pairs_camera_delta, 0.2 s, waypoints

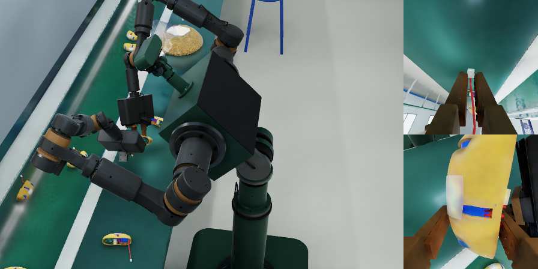R -219 12 1940, 11 98 15, -58 19 -79, 36. L -250 64 1950, 20 40 90, -97 -5 24, 5. Base. Camera 1331, 0 -79 -61

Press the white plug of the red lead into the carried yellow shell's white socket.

R: grip=-7 | L: position x=+1 y=+2 z=+2 rotation rx=-0.3 ry=+0.5 rz=+1.6 grip=-3 | base forward=+0 left=+0 turn_left=+0.0
